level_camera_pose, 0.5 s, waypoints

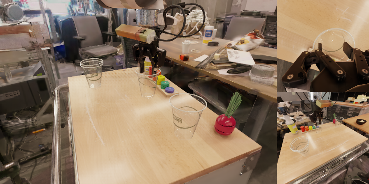R 31 242 618, -2 100 -1, -74 -1 68, 55. Camera 343, -1 46 89, 100 2 0
R508561405498600499426499568055

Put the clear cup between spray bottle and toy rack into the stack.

R508562404500600500426500567055
